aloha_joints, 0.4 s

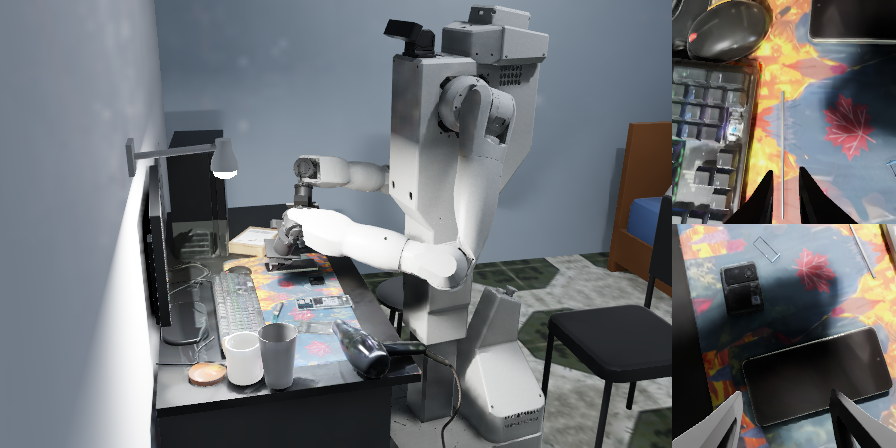R joints 15 -29 0 124 35 -40 84, 387 -206 124, 19 46 -87, 93 -37 0, 55. L joints 20 22 -41 -98 -27 34 65, 522 -48 90, 16 -54 -82, -98 -1 -18, 16. Camera 950 1706 879, -31 -89 -34, -94 33 0
[0.355, 0.386, -0.723, -1.719, -0.478, 0.601, 1.138, 0.18, 0.265, -0.502, -0.005, 2.165, 0.605, -0.700, 1.470, 0.61]

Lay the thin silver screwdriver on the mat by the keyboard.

[0.317, 0.471, -0.687, -1.821, -0.453, 0.630, 1.183, 0.19, 0.265, -0.502, -0.005, 2.165, 0.605, -0.700, 1.470, 0.62]
